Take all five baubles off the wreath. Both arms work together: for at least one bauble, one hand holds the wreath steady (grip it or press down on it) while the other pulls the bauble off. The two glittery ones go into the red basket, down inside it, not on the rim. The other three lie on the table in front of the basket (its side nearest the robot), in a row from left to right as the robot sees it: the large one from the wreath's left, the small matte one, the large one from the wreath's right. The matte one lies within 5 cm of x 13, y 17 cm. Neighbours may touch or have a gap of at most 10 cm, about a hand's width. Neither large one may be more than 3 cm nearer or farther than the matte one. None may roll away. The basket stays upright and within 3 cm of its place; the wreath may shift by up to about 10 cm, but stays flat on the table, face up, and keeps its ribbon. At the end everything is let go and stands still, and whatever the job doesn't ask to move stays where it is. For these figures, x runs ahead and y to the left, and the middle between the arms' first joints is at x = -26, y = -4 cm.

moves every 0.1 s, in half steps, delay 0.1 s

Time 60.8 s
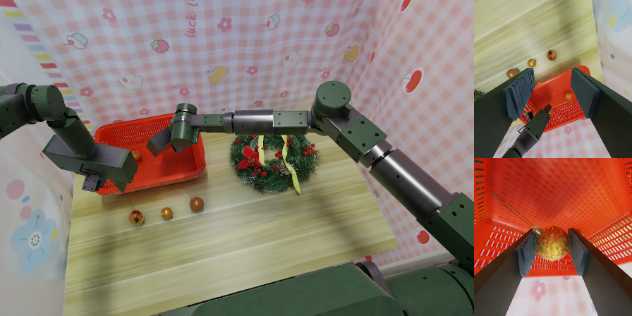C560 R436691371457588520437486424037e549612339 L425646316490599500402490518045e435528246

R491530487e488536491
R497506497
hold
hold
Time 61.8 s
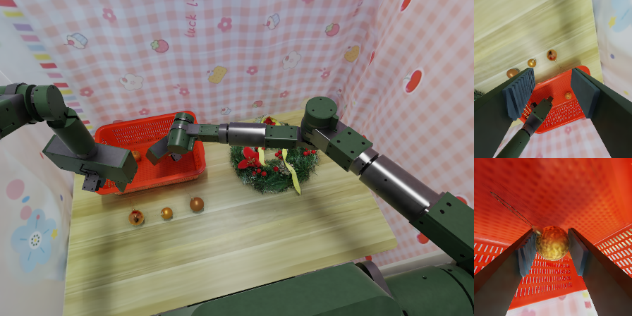C560 R434699368456588516439484422037e546623338 L425646316490599500402490518045e435528246

R500514500
R500510500
R500506500500500500527
R500502500500500500527e500512500
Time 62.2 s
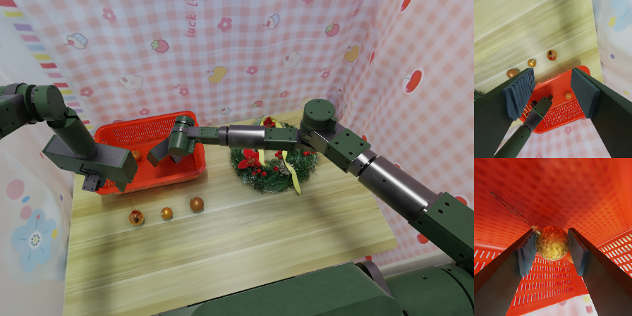C560 R434702368456588516439484423042e546624338 L425646316490599500402490518045e435528246

R500500500500500500515e500510500
hold
hold
hold
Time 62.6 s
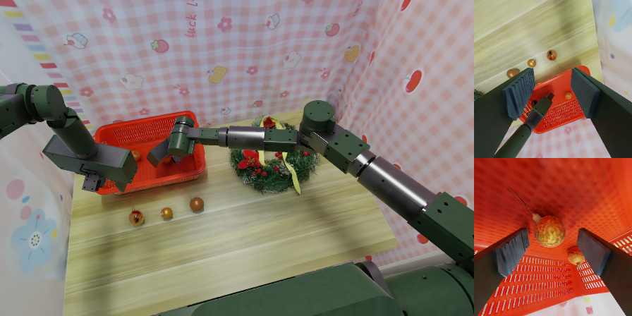C560 R434702368456588516439484422064e545625337 L425646316490599500402490518045e435528246

R500488500500500500523
R500476500500500500523
R500472500500500500509
R500472500
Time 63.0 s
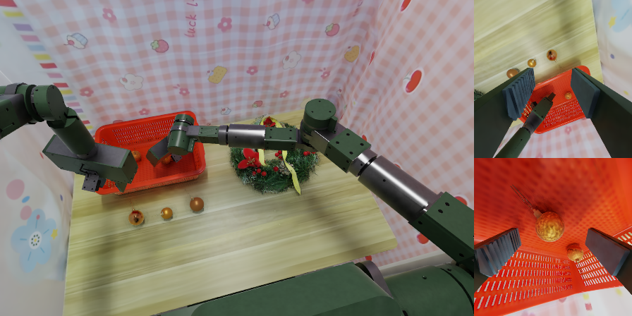C560 R434699368456588517439484422086e546624338 L425646316490599500402490518045e435528246

R502472500
R502472500
R502472500
R504472499e505498503
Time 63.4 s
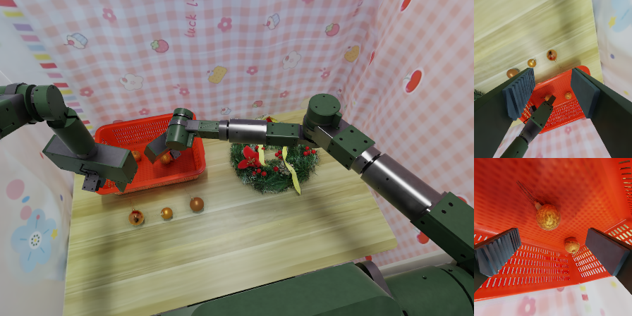C560 R434694368456588516439485422086e546621338 L425646316490599500402490518045e435528246

R504472499e507498506
R504474499
R506474499
R506472499
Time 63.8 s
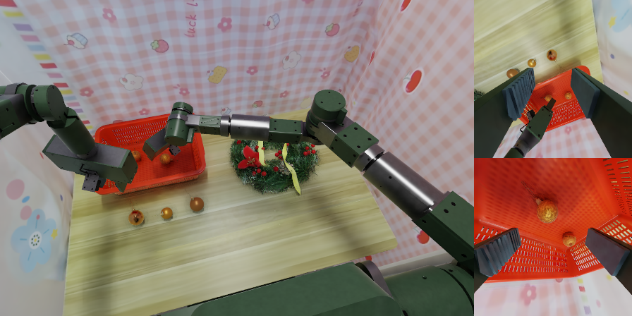C560 R435688368456588516439484422086e548619339 L425646316490599500402490518045e435528246

R507474498
R509474496
R511474497
R513474499
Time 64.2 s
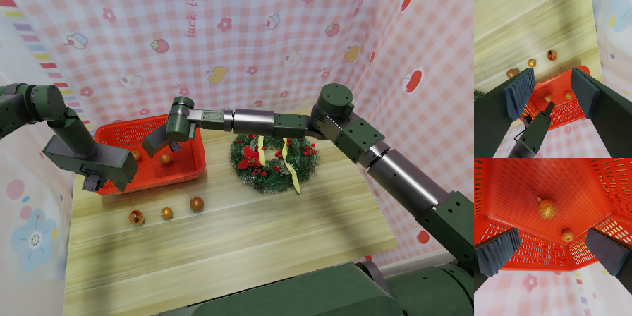C560 R437682367456588516439484422086e550616340 L425646316490599500402490518045e435528246

R506486499
hold
hold
hold
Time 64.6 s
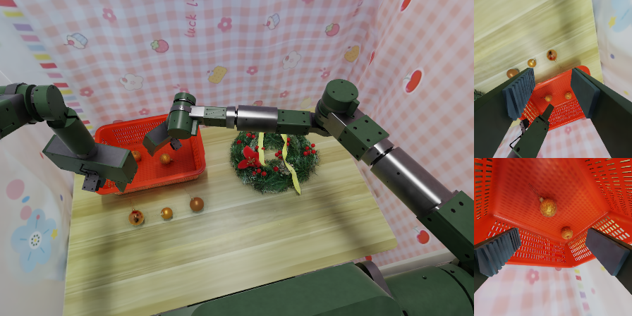C560 R438680367456588517439485422086e551614341 L425646316490599500402490518045e435528246

hold
hold
hold
hold
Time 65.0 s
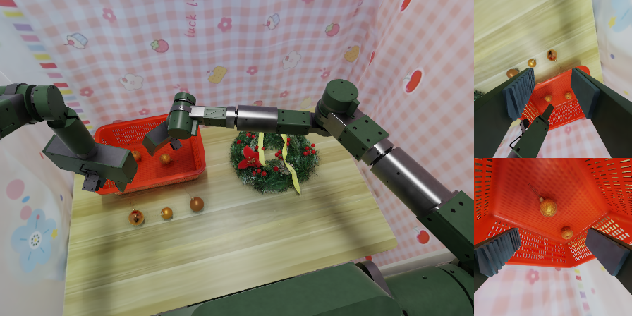C560 R438680367456588517439484422086e551614341 L425646316490599500402490518045e435528246

hold
hold
hold
hold
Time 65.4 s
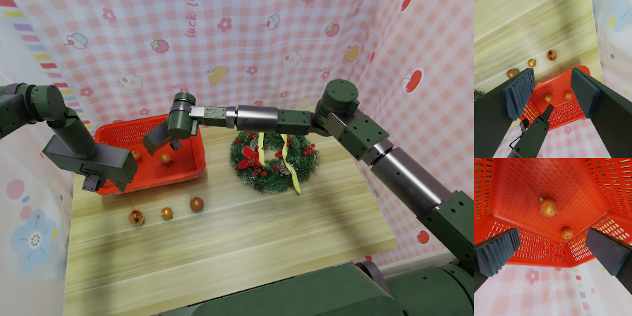C560 R438680367456588517439484422086e551614341 L425646316490599500402490518045e435528246

hold
hold
hold
hold
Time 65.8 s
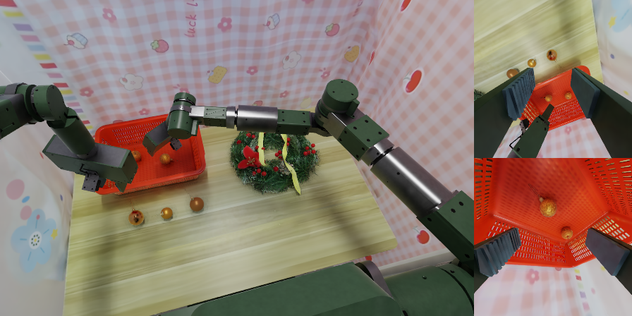C560 R438680367456588517439484422086e551614341 L425646316490599500402490518045e435528246

done
